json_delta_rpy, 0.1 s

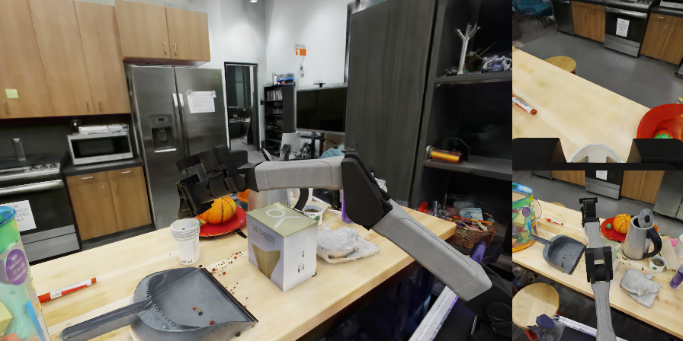R 631 293 143, 84 39 -38, 42 -91 0, 20. Camera 5 548 449, 74 -62 -27, -65 -76 -4

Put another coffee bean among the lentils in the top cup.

{"arm": {"position": {"x": 0.1, "y": 0.0, "z": 0.4}, "grip": 0.21}}
